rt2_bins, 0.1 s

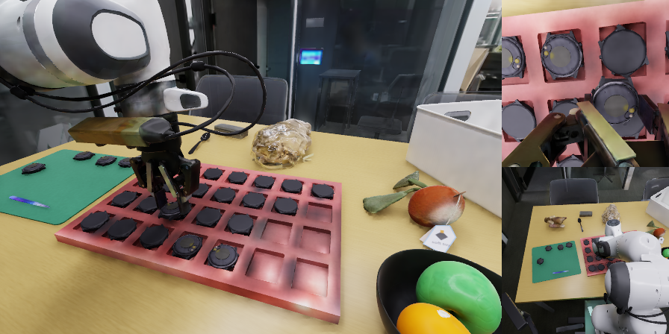R 419 -40 53, -8 -11 -99, -6 99 -11, 46. Camera 156 -345 330, 78 41 -47, 46 -89 -2

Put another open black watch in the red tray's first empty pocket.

0 127 120 128 128 129 129 237
